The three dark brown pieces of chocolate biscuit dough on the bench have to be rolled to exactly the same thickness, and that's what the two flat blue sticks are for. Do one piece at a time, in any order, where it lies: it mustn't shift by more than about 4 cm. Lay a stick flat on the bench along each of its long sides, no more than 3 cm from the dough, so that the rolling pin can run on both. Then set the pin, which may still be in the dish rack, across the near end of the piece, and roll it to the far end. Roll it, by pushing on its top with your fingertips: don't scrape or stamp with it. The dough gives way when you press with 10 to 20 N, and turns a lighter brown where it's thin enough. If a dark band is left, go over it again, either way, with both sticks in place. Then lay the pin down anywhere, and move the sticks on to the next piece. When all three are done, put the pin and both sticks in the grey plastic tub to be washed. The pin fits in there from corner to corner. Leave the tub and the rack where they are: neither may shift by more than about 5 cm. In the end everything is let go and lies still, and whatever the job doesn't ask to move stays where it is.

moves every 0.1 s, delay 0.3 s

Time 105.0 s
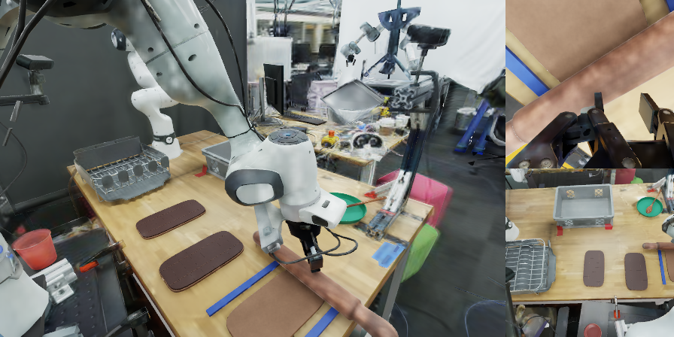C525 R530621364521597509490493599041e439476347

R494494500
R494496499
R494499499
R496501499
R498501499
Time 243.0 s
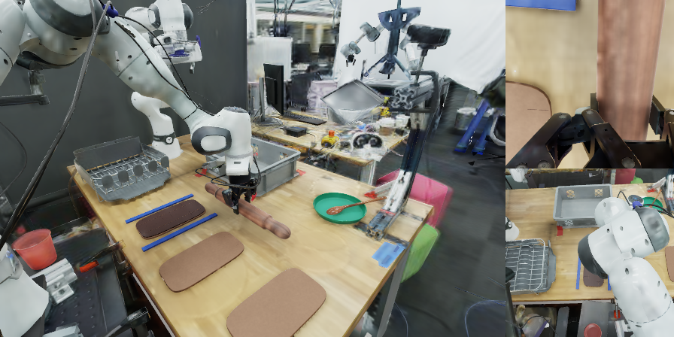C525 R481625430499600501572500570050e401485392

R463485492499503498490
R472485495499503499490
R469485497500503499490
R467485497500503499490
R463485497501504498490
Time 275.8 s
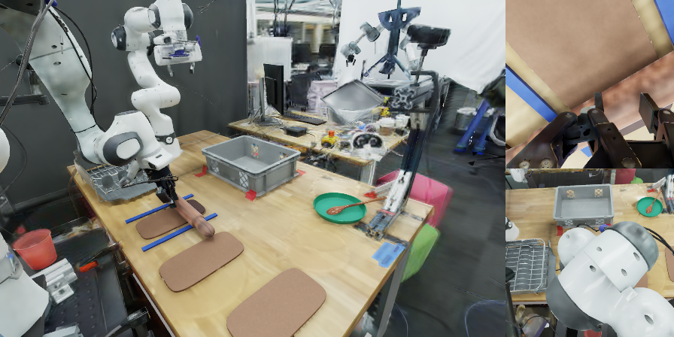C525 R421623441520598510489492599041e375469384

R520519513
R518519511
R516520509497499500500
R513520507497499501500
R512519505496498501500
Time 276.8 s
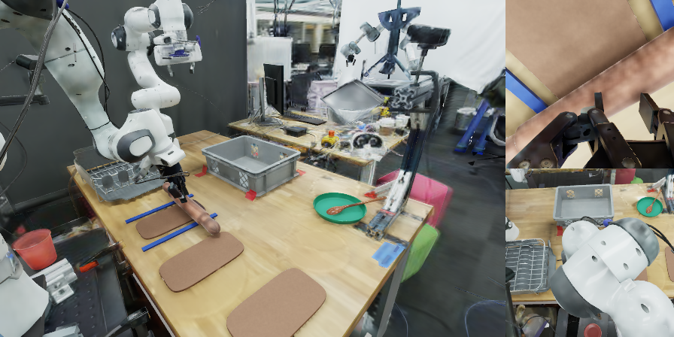C525 R430623448520597512490490599041e379472387

R523517514497498500500
R524517515497498500500
R523518514497498500500
R522518514497498500500
R519517511497498500500
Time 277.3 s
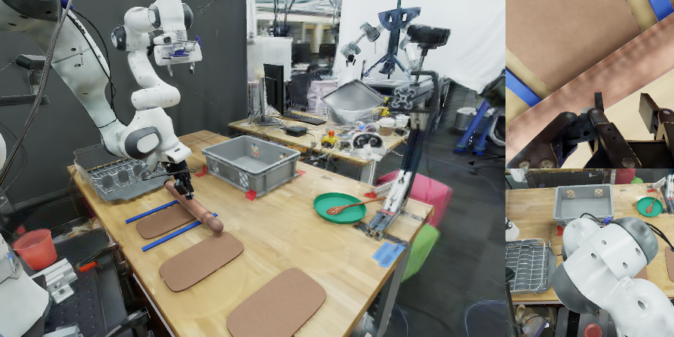C525 R434622452520597512491490599041e380473388

R516516508497498500500
R511509504496498500500
R507501501496498500500
R504493499497498500500
R503485500498498500500
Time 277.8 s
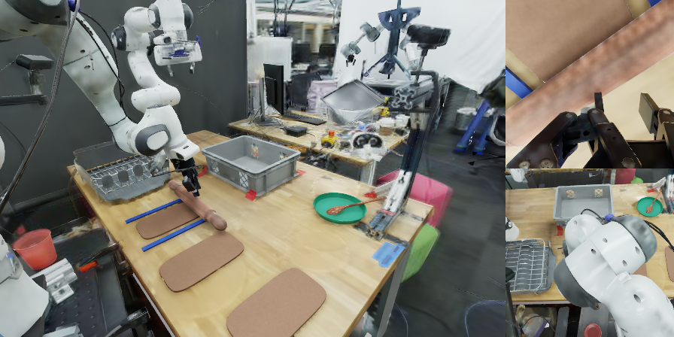C525 R440622457520597512491490599041e382475389

R500487501
R498490500
R497495499
R498499497
R498500496
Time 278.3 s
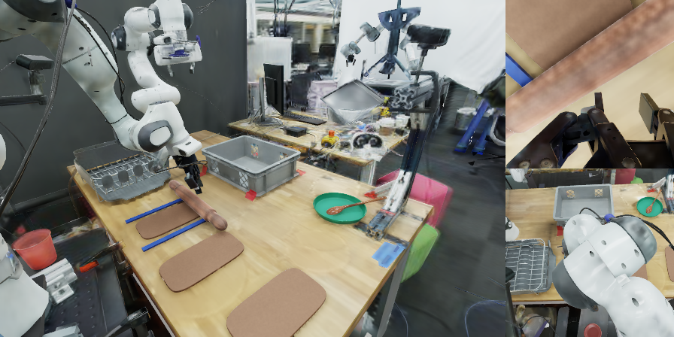C525 R442618457521597510490492599041e381474389

R498500496
R498500497
R499499498
hold
hold
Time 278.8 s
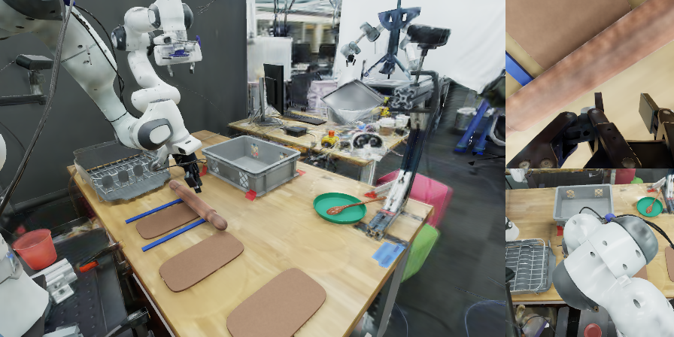C525 R441618457520597510490492599041e381474388

hold
hold
hold
hold
hold
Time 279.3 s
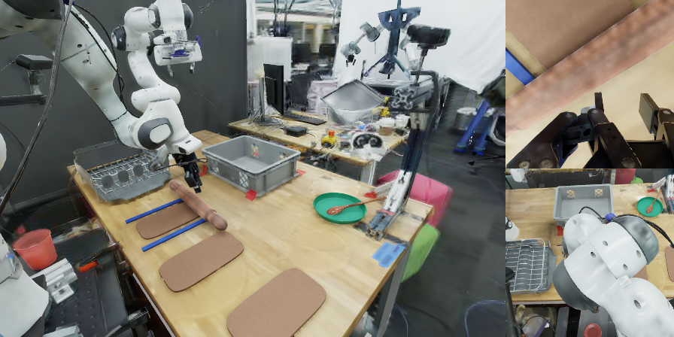C525 R441618457520598509489493599041e381473388

R499501499500503502500
R499501498501506504500
R498501497502512508504
R498501497504518512500
R496502497505522515507
R496502499506525517500
R496501501507526517507
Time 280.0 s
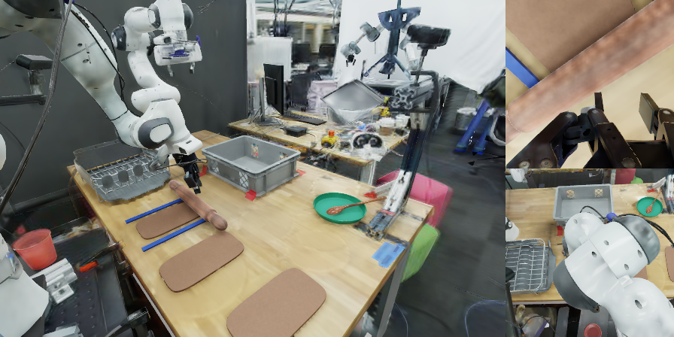C525 R441618455516598508495493600045e383473387

R496501503507526517500
R495501504507526517507
R495502504506526517500
R495502505506527517506
R496502505506527517500
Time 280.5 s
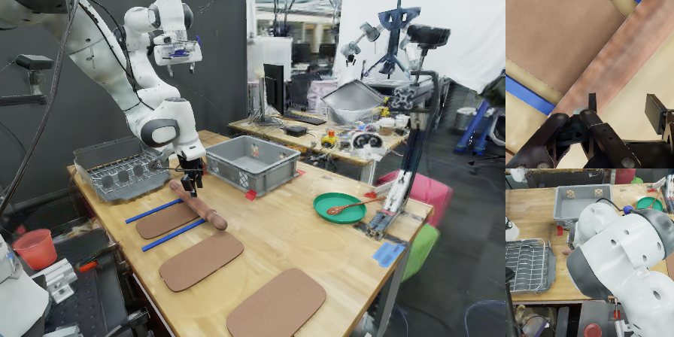C525 R440619451501599511522490597053e390471385

R497503505506527517506
R497503505506527517500
R498504505506527517506
R498505505505527517500
R498512506505523515505
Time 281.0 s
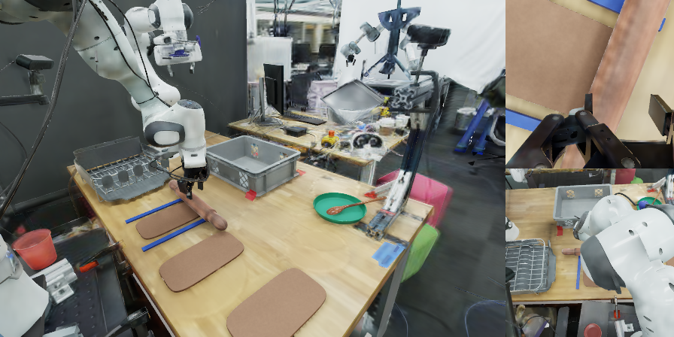C525 R438620449484597519553492584062e397470382

R499519506504520513500
R500528507503514509500
R501536507501509505500
R502537509501506503500
R504536511501504501500
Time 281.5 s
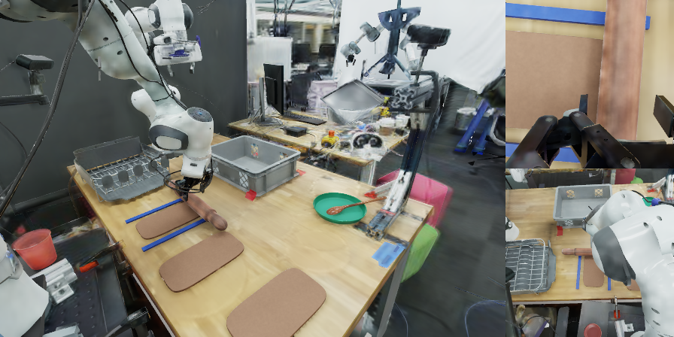C525 R437621448475592528571498570068e403470380

R506528512501504500500
R507521511501504500500
R507516509501504500500
R506513509502504500500
R506511509502504500500
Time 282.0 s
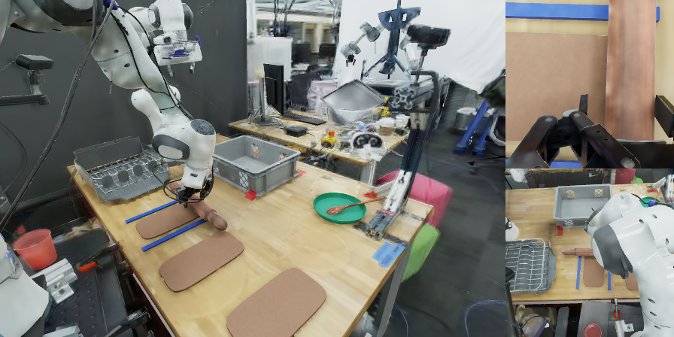C525 R436629448472592529574501568068e406475383

R506511509502504500500
R506510507501503499460
R505509505500502499460
R503506503500501499460
R500502501500500500460
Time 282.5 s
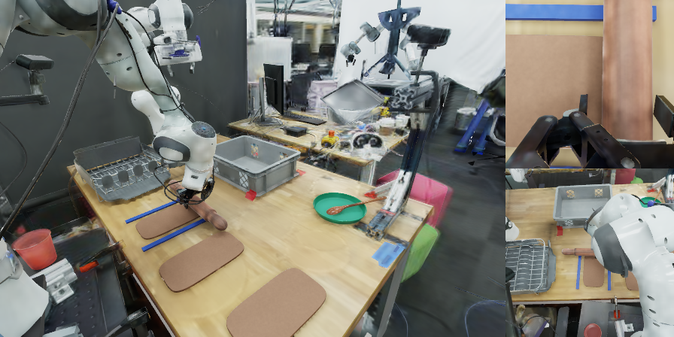C525 R437630449473591531576501566066e407476384

R500502501500500500460
R500502501500500500460
R500502501
R500502501
R500502501
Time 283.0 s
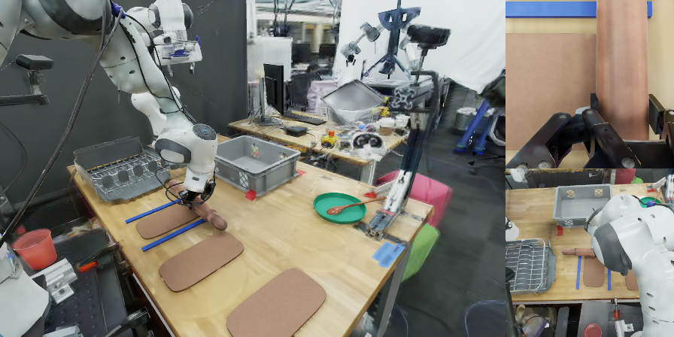C525 R437631450473591531576500565050e408477384

R500502501
R500494501
R500486501
R500469501
R500453501
R500442501
R498435498
R493446494
R489459489
R488472486498500502490
R488480485497499502490
R490483487497499502490
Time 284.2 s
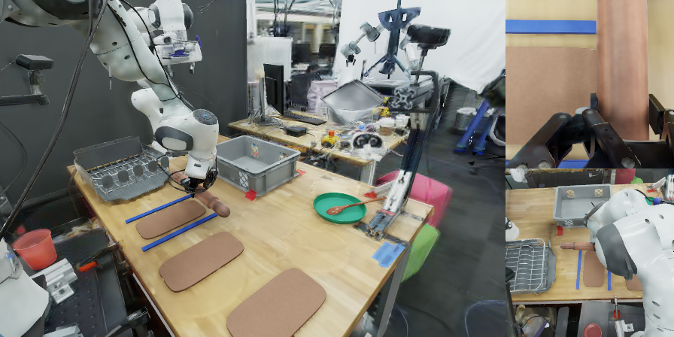C525 R440619454475591533576497565050e405472380

R491482489497499502490
R493481493
R495481497
R497484500
R500490501
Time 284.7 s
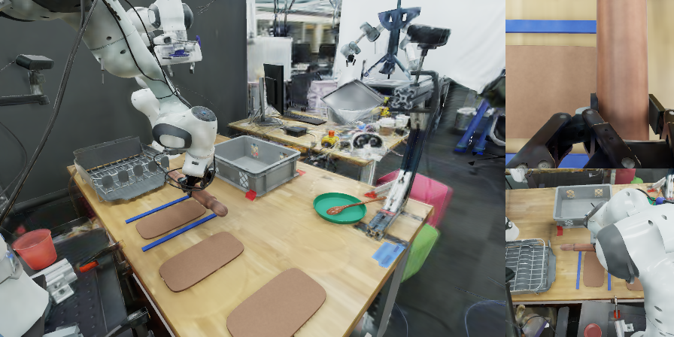C525 R438618450473592530576501566050e404469378

R501497501
R502502501
R502505501
R502505502
R503505502
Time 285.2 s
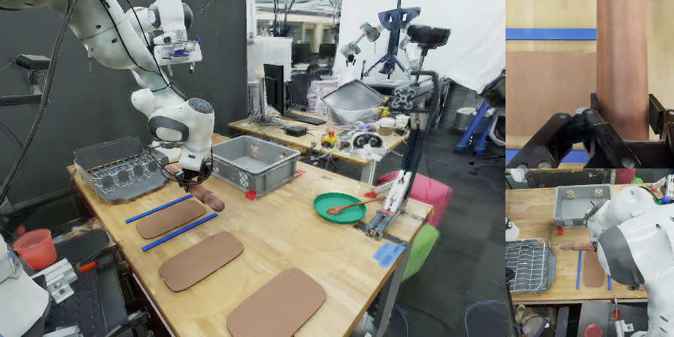C525 R437613450473591531576501565050e402466375

R503505502
R503505502
R503504503
R503503503
R503502504
R503501504
R503500503
R502500502
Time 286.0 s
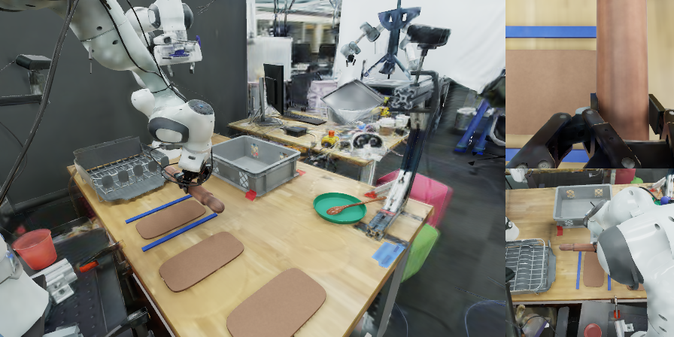C525 R436614449473591530576501565050e402466376

hold
hold
hold
hold
hold
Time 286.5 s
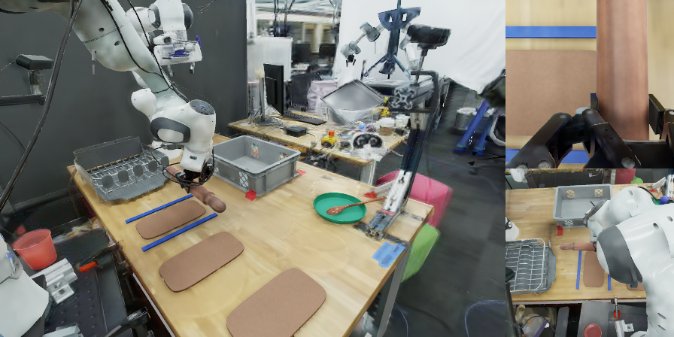C525 R438614450473591530576501565050e402467376

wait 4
R505491509502502498490
R512483518504505497490
R524470533507509495490
R532459545509512495490
R532456548509513495490
R529458546509513496490
R527463542509512496490
R519474530507510497490
R518477530507510497490
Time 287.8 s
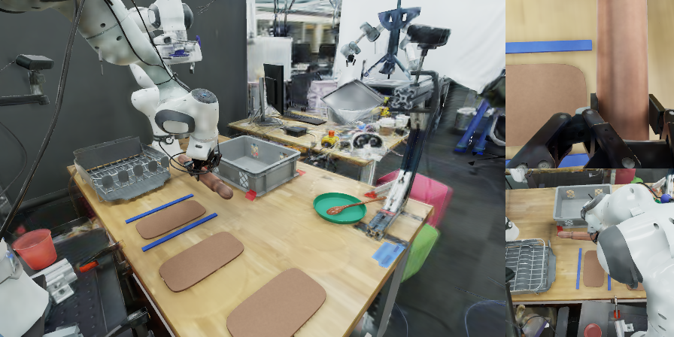C525 R447605462482591538580491559050e402466376

R520479533507511497490
R523478539508512496490
R520483534506510497490
R522487537507510497490
R524489539507511496490
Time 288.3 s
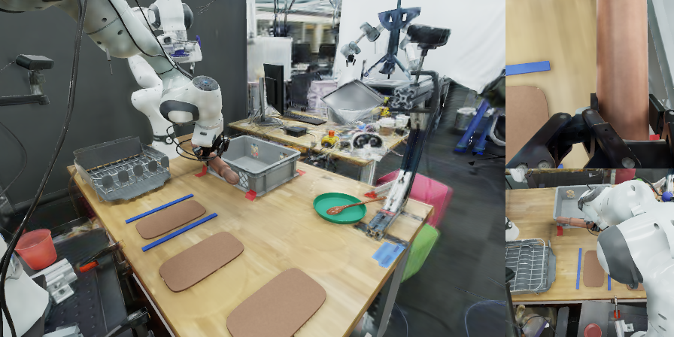C525 R456594474491587548586482549050e402467377

R528489543508512495490
R523491537507511496490
R524492540507511497490
R526492542507511496490
R530491546508512496490
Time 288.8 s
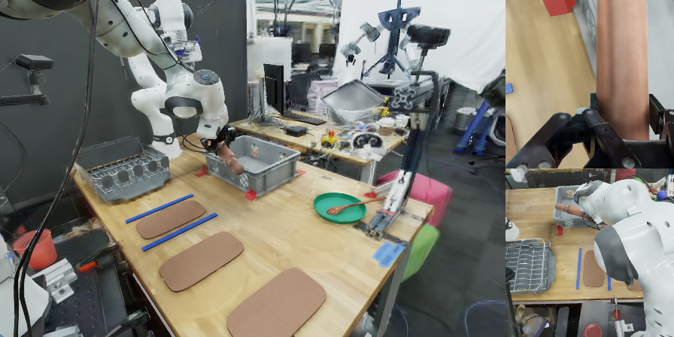C525 R464589485500584554589475539050e403470380

R525493539507511496490
R526495541508511496490
R527496542508512495490
R531495546509513495490
R525496540508511496490
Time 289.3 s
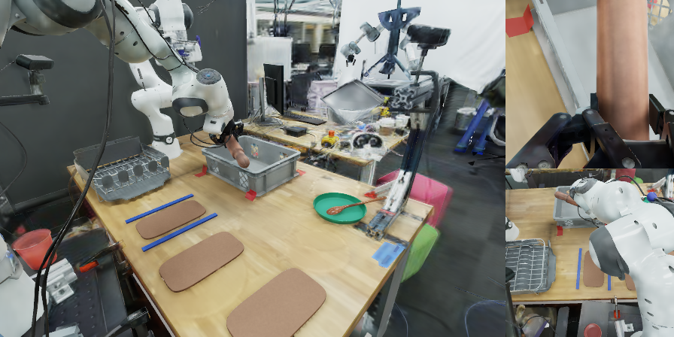C525 R473586497509580559591469528050e404477385

R525497540508510496490
R525497537508510496490
R525496535508510495490
R523496533507509495490
R519497529506508496490
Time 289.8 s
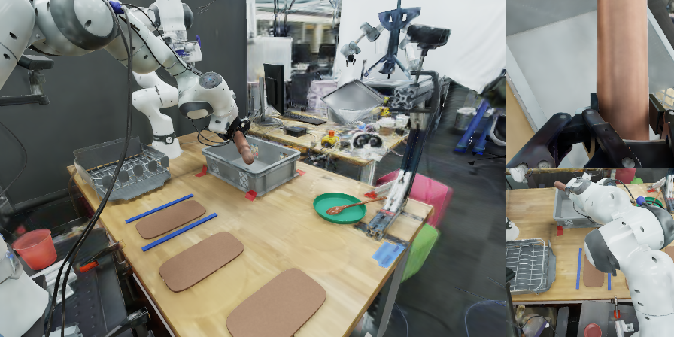C525 R480586507518575563591464518050e406486391

R514497522504506497490
R512497519504506497490
R511496517504505497490
R511495516503505496490
R511495516503505496490
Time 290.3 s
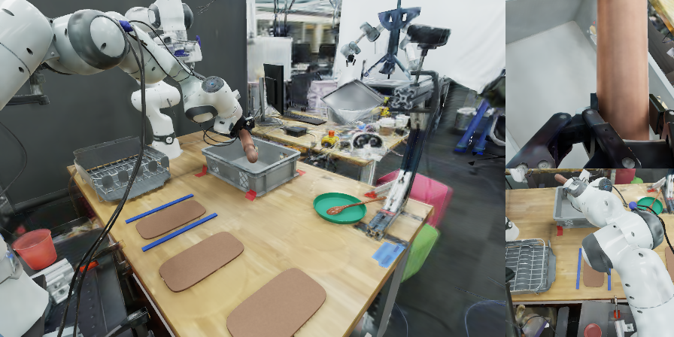C525 R486586516524571566591460509050e407495395

R510496516503505496490
R510496516503505496490
R508497514503504496490
R507497511502503496490
R506497509501503497490
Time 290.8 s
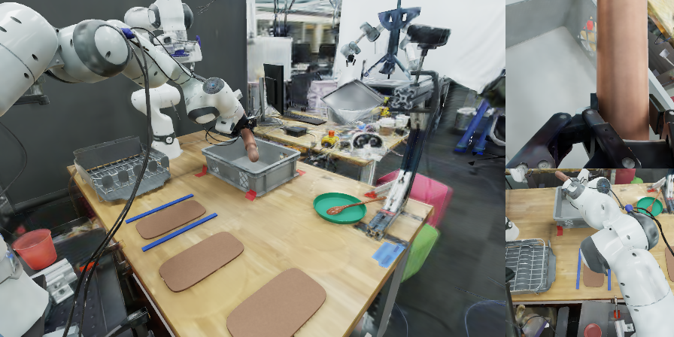C525 R489585519527569567591459505050e406499397

R505496507501502497490
R504495506501502497490
R503496506501502497490
R502496505501502498490
R502498504
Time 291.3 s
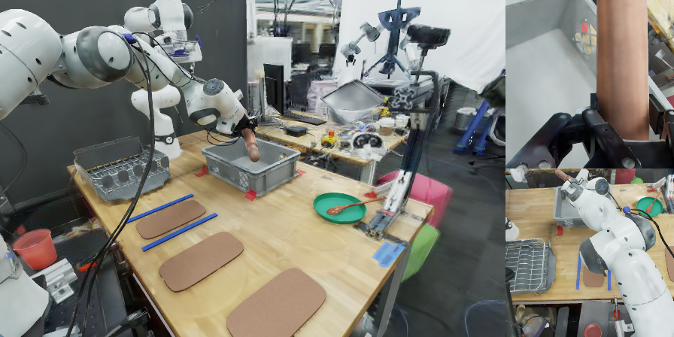C525 R490585521529568567591458503050e406502398

R501500502
R502501500
R502501499
R502500498
hold
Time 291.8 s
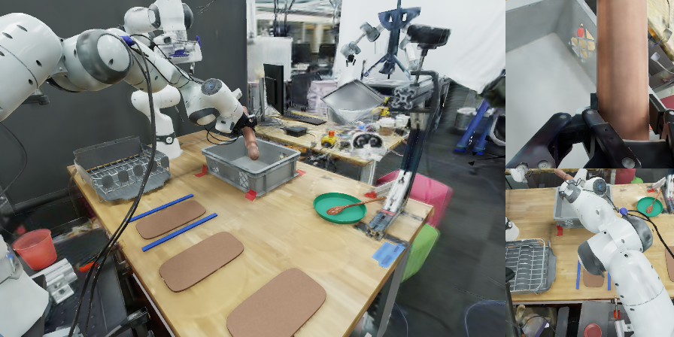C525 R490584522531567567590457502050e405503399

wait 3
R499509500
R499520500
R498534500
R499545501
R500540502
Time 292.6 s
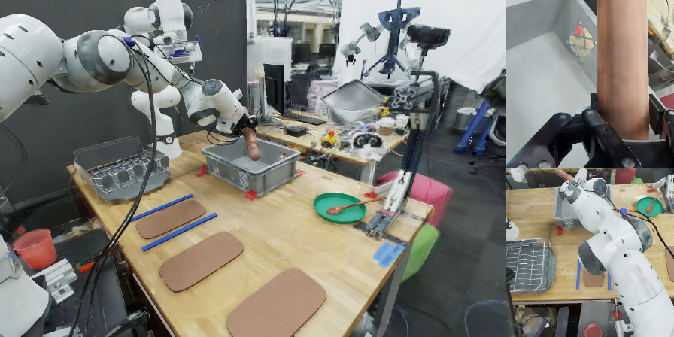C525 R490586522532568567590457501050e406505399

R501541503
R501541504
R501532505
R501536505
R501539504
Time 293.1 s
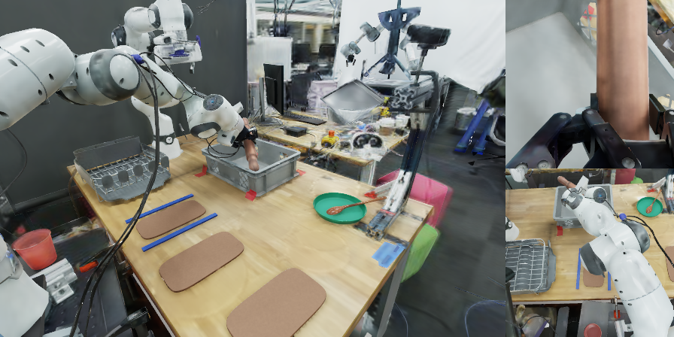C525 R490600521532569565591457501050e407513400

R500532504
R500530504500499498490
R500528505498499498490
R500524505495499498490
R498522506493499498490
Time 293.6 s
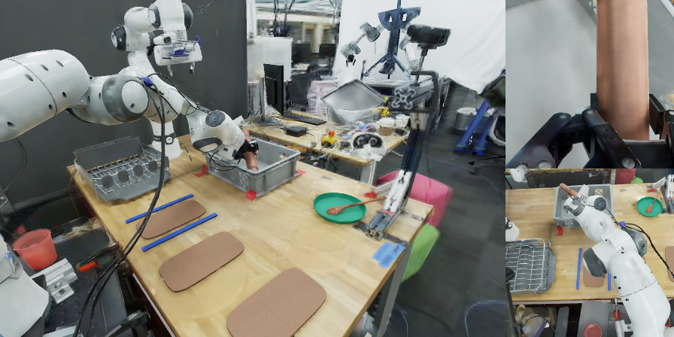C525 R490615520531569565590457502050e409525400

R496522506492499498490
R496521505492499498490
R497521503492499499490
R499521502492499499490
R501518501493499499490
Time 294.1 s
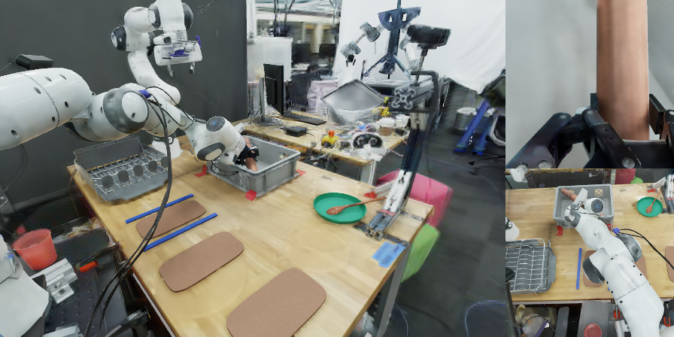C525 R491621521533573560589456504050e407534400

R502515500495499500490
R502510499497499500490
R503506499
R504503498498500500514
R504502498498500500512
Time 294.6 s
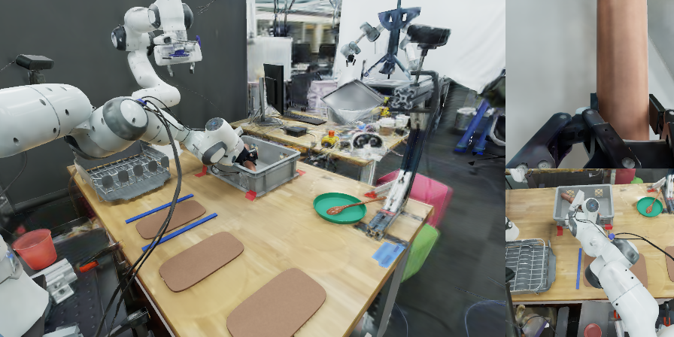C525 R489627522534577554589455509050e406542400

R504502498498500501512
R503504497499500501507
R503508494
R502511492
R502511493
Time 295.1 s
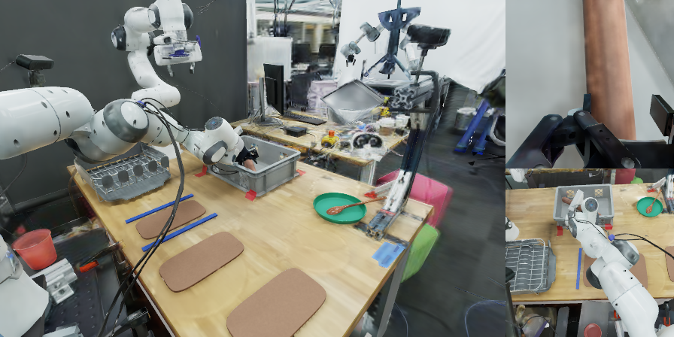C525 R490625524534576555588454509061e407543399

R501508495
R500504497
hold
R497497503
R496483500
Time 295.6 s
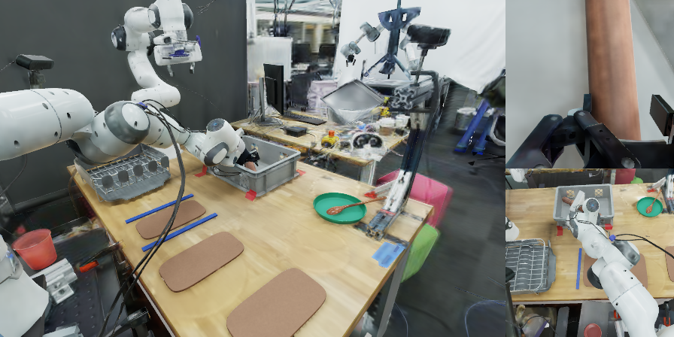C525 R491629521534578553589455509061e407544399

R494470496
R491449490
R489431484
R483421473497497500500
R473423462494493501500
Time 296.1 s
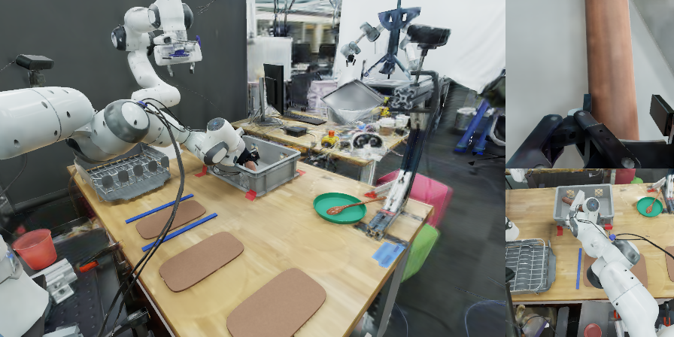C525 R491626522534577554589455510061e407540399

R464446450491486500500e486379486
R459467442489481500500e495392477
R457489439487477499495
R459501440486474497495
R462505444487473496493
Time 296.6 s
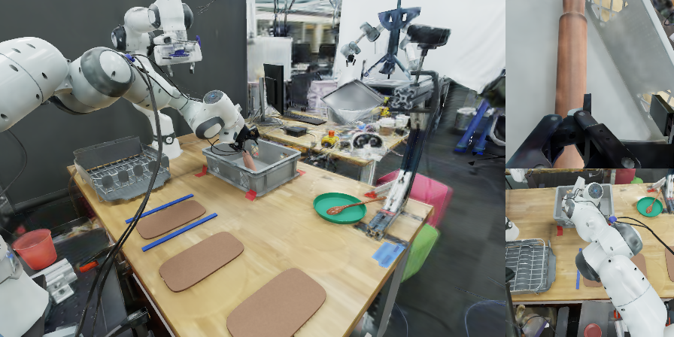C525 R490600518532576556586451517061e403512401

R463506448487472496500
R463506450488472496500
R463504452488471496500
R462503452488471496500
R462502452488471496500
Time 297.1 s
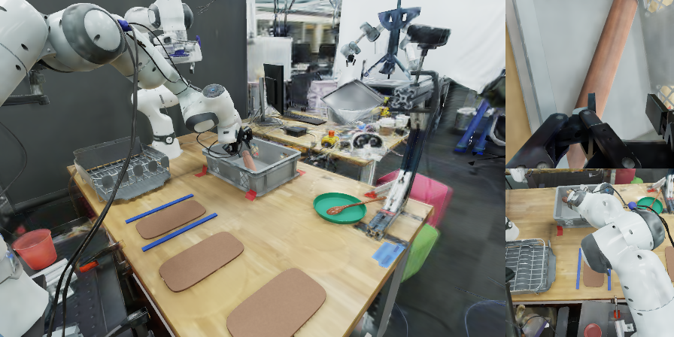C525 R482600499519583552571452551054e406490393

R462502452488471496494
R462503452489471497494
R462503452489471497493
R463503452489470496500
R464503452489470496500
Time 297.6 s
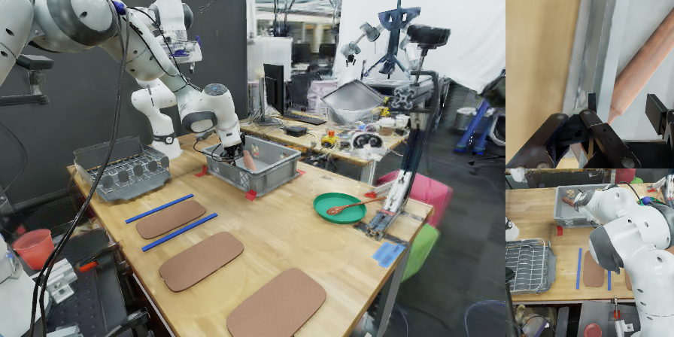C525 R476604485508589544547457577048e408482387

R463503453489470496500
R463503453489471496495
R464503453489471496495
R465503452490471496494
R467503451489471496500
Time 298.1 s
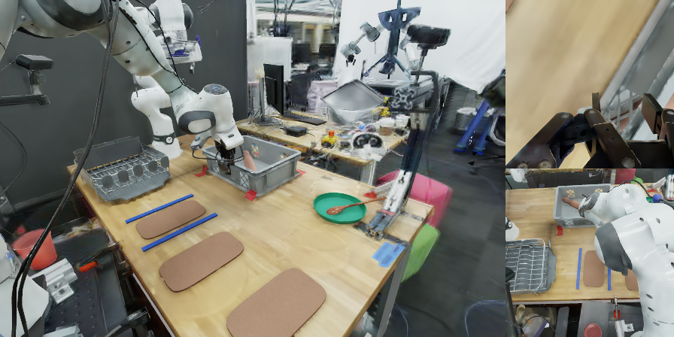C525 R469607471501594533516467593046e408476383

R468504450489471496500
R468504450489471496500
R468504451489470496495
R467504452489470496495
R466503452490470496494
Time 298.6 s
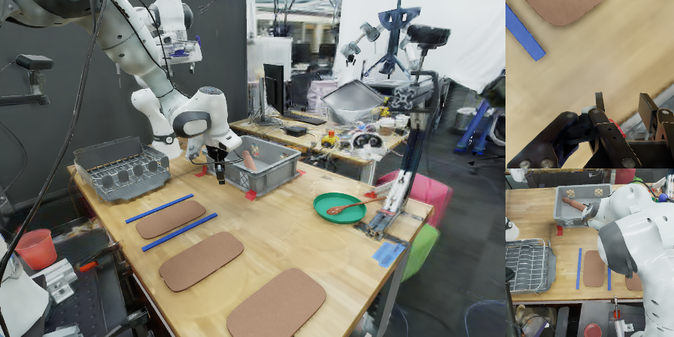C525 R462612457497598521483479596040e406472380

R467503454490472496500
R472499464493478497500
R475499468494481497500
R477499472495482497500
R479500474495483497500
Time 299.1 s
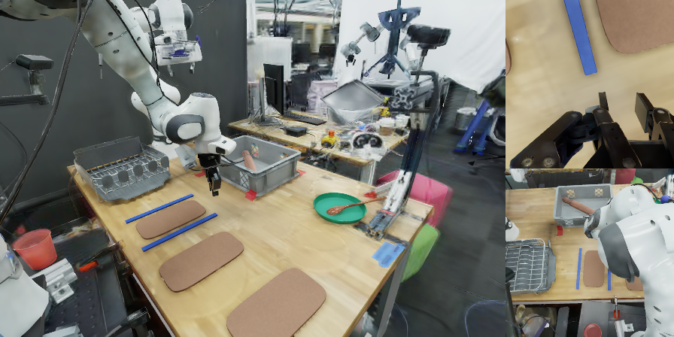C525 R457616444497600508455491589034e405469378

R481500477496485497500
R483501482498489497500
R485501486499491498500
R487502489500493498500
R488503490500494498500
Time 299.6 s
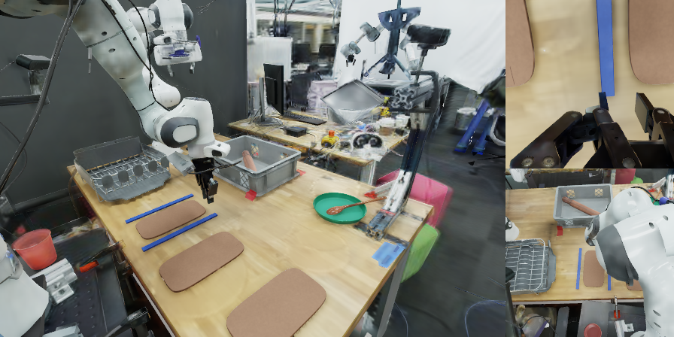C525 R453619436498600501440499580034e403468378

R489505492500494498500
R488507492499494499500
R489506494499494499500
R489504495500495499500
R490503496500495499500
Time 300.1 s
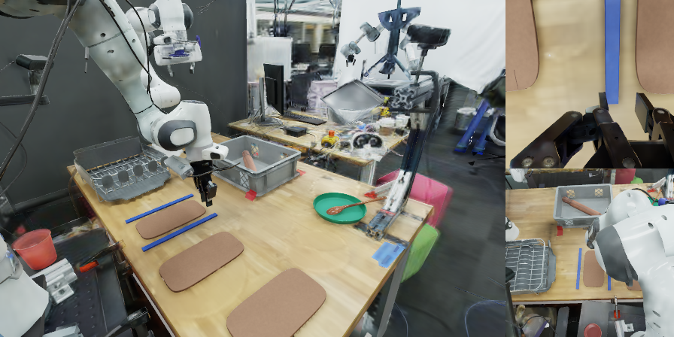C525 R452620434499600500438499579034e402468378

R490502497500495498500
R490501497500495499500
R490501497500495499500
R490501497500496499500
R492500497
